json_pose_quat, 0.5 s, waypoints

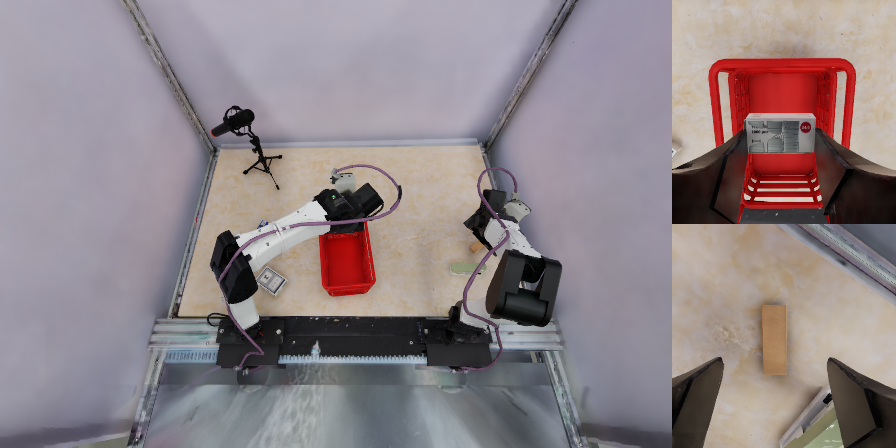R 284 -443 73, 30 -54 -78, -86 -52 3, 88. L 276 22 191, 60 5 -80, 8 -100 -1, 54. Camera -159 18 973, 49 3 -87, 0 -100 -3
{"right": {"position": [0.284, -0.443, 0.073], "rotation": [0.174, 0.825, -0.459, 0.280], "gripper": 0.088}, "left": {"position": [0.276, 0.022, 0.191], "rotation": [0.016, -0.948, -0.037, -0.316], "gripper": 0.054}}

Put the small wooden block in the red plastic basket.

{"right": {"position": [0.288, -0.445, 0.072], "rotation": [0.166, 0.828, -0.454, 0.283], "gripper": 0.089}, "left": {"position": [0.275, 0.022, 0.191], "rotation": [0.015, -0.949, -0.035, -0.314], "gripper": 0.051}}
